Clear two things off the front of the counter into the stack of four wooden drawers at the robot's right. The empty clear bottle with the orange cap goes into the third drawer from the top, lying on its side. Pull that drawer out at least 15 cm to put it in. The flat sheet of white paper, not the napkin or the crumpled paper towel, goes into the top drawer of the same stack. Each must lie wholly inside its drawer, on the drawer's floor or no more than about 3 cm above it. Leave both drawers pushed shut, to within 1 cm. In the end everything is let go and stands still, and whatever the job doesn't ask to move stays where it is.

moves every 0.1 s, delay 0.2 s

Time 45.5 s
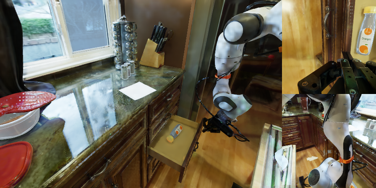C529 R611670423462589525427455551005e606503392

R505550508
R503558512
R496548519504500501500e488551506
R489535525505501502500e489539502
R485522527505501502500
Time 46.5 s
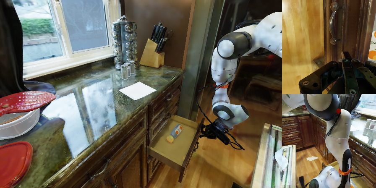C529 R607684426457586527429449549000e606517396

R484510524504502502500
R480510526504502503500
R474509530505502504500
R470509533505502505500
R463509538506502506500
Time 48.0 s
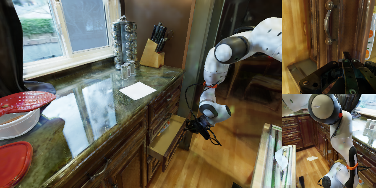C529 R583685443446577535436436543000e603523396

R462508536505502507500
R463508535505502507500
R465508533505502506500
R468508530505502506500
R475508525504502505500
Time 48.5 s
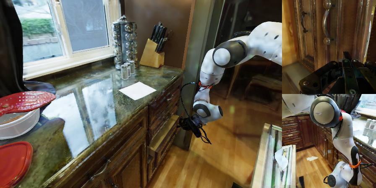C529 R572684451441571538441430540000e602527395

R478508523503502504500
R480508521503502504500
R481508520503502504500
R484508518502502503500
R485508517502502503500
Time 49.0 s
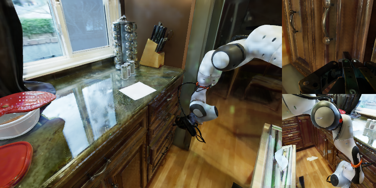C529 R565684456438568540444426538000e601530395

R485508517502502503500
R485508516502502503500
R484508516502502503500
R484508516502502503500
R486508514502502503500
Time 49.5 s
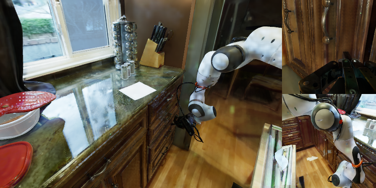C529 R563684458437566541445425537000e601532395

R488508513502502502500
R490508512501502502500
R491508511e498515498
R491508510
R491508510
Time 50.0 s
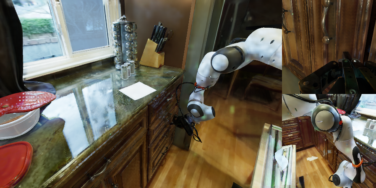C529 R561684459437565542446424537000e601533395

R492507509
R493505508
R494502506
R494499505
R494497505
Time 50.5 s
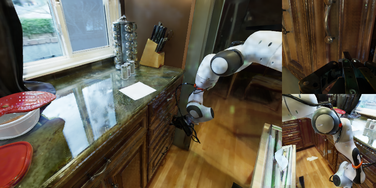C529 R561687461437565543447424538000e601536394

R494495505
R494495505
R494495505
R505488497503499503500
R516481489505499505500
R527475482506499507500
R534460474506499507514
R538445468505500506505
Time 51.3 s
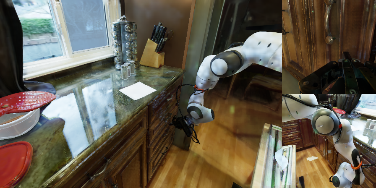C529 R561687460435562544449422536000e602536395

R529426467504500503509
R519434473503500501500
R510425471502500500505
R505419468502499500507e511415488
R505435471501499500507e511431489
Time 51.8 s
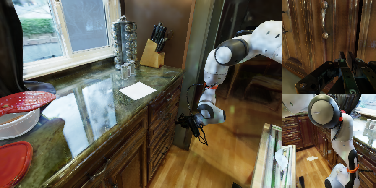C529 R569673454432556547455417533012e606522396

R506430468501499500506
R508425466501499499507
R509417463501499499507
R509432468501499498512
R509430466501499498507
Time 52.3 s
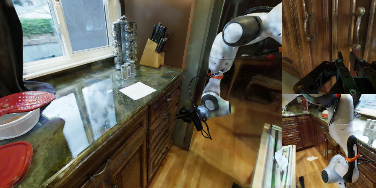C529 R568653448431555547456416533027e607502392

R507428464501499498507
R503424464
R499421465
R494422470
R491426473
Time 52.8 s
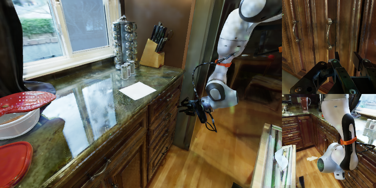C529 R566631443431555547456416532034e611483382

R484439483
R481452490
R485468493
R488487496
R491500499
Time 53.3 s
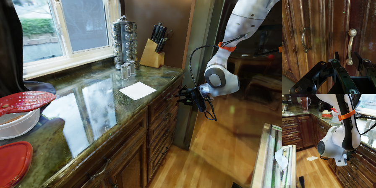C529 R557611441431555547455416531034e613469371

R493507501
R495510501
R496512500
R497511500
R498510499
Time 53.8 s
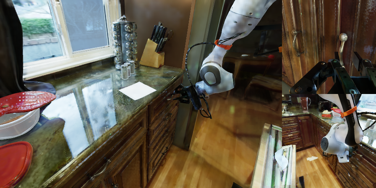C529 R552611444431554548456416531034e612470370

R498508499
R500506497
R500505497
R499506497
R500504497
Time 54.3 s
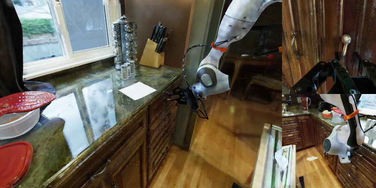C529 R550614445431554547456416531034e610472372

R501502496
R502500496
R503499495
R503498495
R503498495
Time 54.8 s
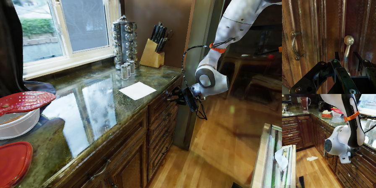C529 R549616446431555547455416532034e609474373

R503498495
R503498496
R503497496
R503497497
R503496497
R503496497
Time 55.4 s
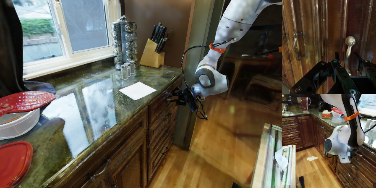C529 R549616445432556547454417532034e609474373

R502497497
R502498498
R501499499
hold
hold
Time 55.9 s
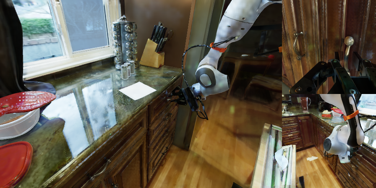C529 R550615444432556547454417532034e609473373

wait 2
R499499501500500500491
R499498502500500500491
R499498502500500500484
R499499501500500500491
R499499501500500500493
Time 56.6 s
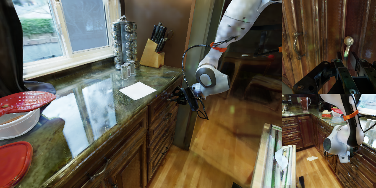C529 R550615444432556547454417532024e609473372

hold
hold
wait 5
R500501501500500500485
R500501501500500500485
R500501501500500500488
